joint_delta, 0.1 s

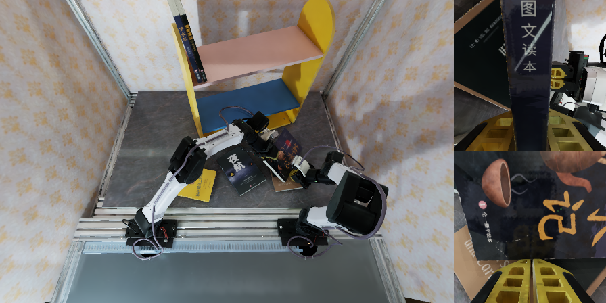R joints -28 80 29 -33 -42 -81, 225 -297 25, 37 55 -75, 83 -56 0, 0. L joints -46 141 122 -41 46 -33, 280 -206 89, -32 -72 -61, -33 -52 79, 15. Camera -112 1 854, 48 0 -87, -1 -100 0

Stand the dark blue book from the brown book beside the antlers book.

R466490530419499451500 L500484496503488492485
